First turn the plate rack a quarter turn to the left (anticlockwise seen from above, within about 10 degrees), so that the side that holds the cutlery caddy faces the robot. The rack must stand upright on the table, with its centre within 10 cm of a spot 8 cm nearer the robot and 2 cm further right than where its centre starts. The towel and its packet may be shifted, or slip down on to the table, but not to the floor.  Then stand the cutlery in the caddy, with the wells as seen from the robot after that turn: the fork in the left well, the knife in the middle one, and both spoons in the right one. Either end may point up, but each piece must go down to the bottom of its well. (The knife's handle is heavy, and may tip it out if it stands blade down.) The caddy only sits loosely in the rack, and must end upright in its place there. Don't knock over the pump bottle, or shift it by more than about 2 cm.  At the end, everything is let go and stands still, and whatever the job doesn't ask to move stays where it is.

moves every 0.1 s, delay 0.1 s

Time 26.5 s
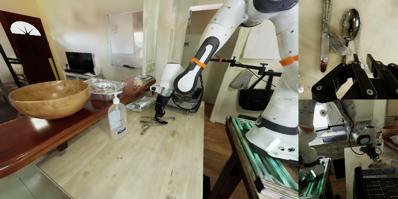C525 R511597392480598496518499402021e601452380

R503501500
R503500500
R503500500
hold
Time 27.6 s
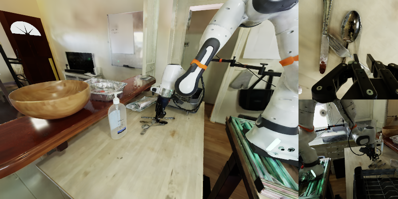C525 R513599392480598496520500402021e601453381

R501522502499493501500
R499519503499494501500
R497512503500495501500
R495510502500496501500
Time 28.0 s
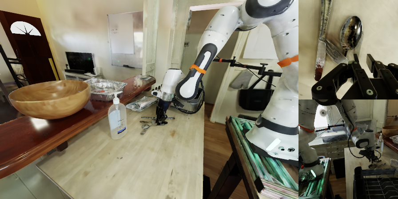C525 R514605392480598495525500403021e599456383

R494510502
R494510503
R494510503
R494510503
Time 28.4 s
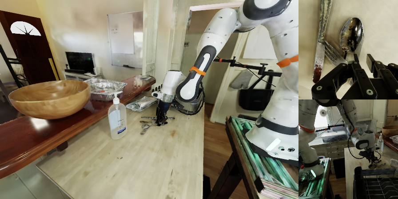C525 R515607392480598495526500403021e598457384

R493508503
R493507503
R493506503
R493506502
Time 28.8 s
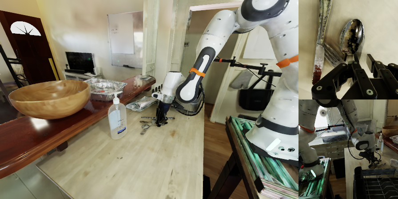C525 R515608392480598495526500403021e597458385

R493505502
R493505502
R493504502
R493504503
R494504502
